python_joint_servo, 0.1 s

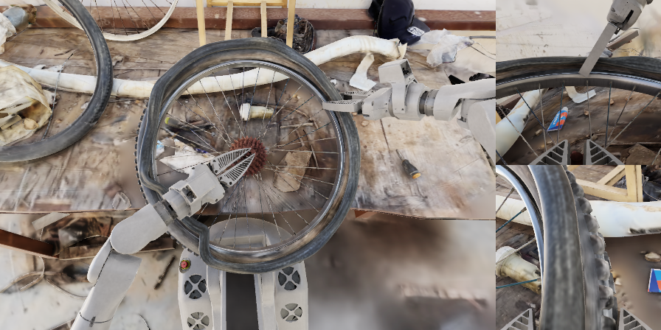R joints -31 -60 -24 -79 43 -50 48, 539 -324 164, 57 53 -63, 56 -81 -18, 62. L joints 80 27 14 -125 -1 16 -34, 376 -51 170, 60 -78 -18, -78 -52 -33, 10. Base. Camera 80 -29 760, 41 -3 -91, -8 -100 0
right.servo_j([-0.538, -1.053, -0.419, -1.374, 0.747, -0.869, 0.839])
right.gripper.move(0.062)
left.servo_j([1.390, 0.463, 0.239, -2.183, -0.016, 0.274, -0.598])
left.gripper.move(0.010)
base.move(0.000, 0.000, 0.000)

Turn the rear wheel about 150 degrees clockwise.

right.servo_j([-0.575, -1.065, -0.389, -1.394, 0.774, -0.874, 0.812])
right.gripper.move(0.055)
left.gripper.move(0.002)
base.move(0.000, 0.000, 0.001)
